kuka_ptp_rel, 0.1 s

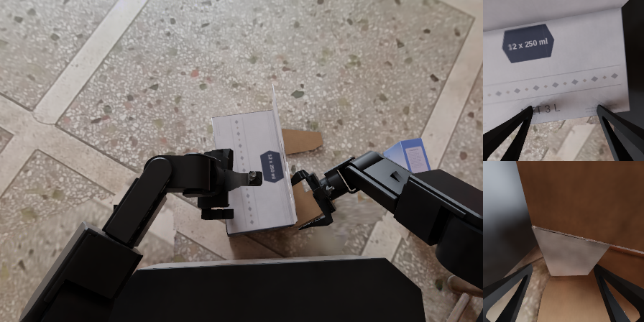R joints -39 20 85 -41 23 46 -66, 305 -97 99, -40 84 -37, 90 43 0, 96. L joints 23 -19 -39 79 23 -60 -63, 353 58 172, -1 -37 -93, -100 4 -1, 99. Camera 226 64 950, 23 -5 -97, -5 -100 4

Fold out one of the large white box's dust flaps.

R: PTP_REL {A1 0.19, A2 -0.25, A3 -0.15, A4 0.13, A5 -0.05, A6 0.01, A7 0.25}
R: GRIP(96.5)
L: GRIP(100.0)
